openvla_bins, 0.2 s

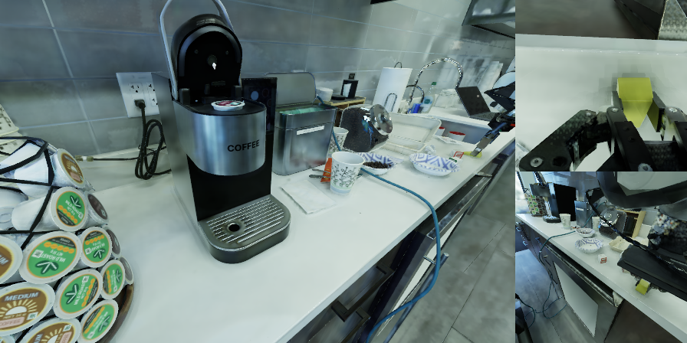R 946 -84 891, -14 78 61, -81 27 -53, 29. Camera 361, 2 -88 -48

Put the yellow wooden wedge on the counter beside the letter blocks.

128 128 128 128 128 127 0
